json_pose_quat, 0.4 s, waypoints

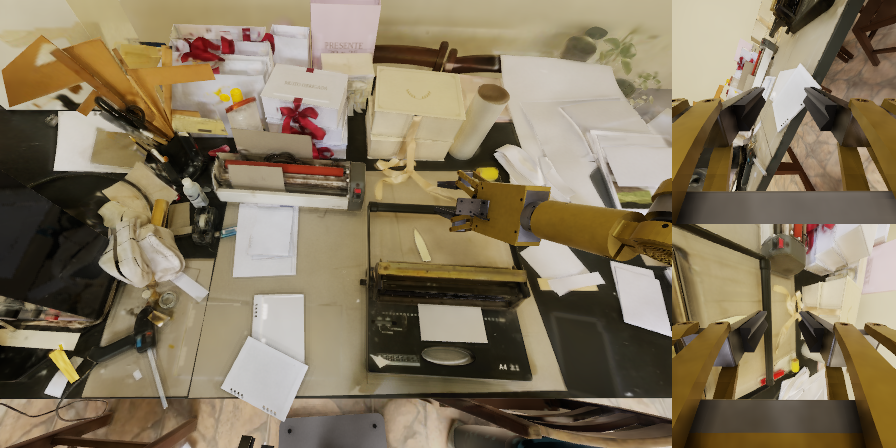R 631 -222 206, 64 13 -76, 77 -7 64, 43. L 206 154 68, 94 -19 -29, -35 -39 -85, 51. Camera 306 34 703, 47 -5 -88, -4 -100 4
{"right": {"position": [0.631, -0.222, 0.206], "rotation": [0.188, 0.669, 0.657, 0.294], "gripper": 0.043}, "left": {"position": [0.206, 0.154, 0.068], "rotation": [0.259, -0.639, 0.487, -0.536], "gripper": 0.051}}

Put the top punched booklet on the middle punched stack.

{"right": {"gripper": 0.045}, "left": {"position": [0.221, 0.169, 0.032], "rotation": [0.407, -0.497, 0.543, -0.541]}}
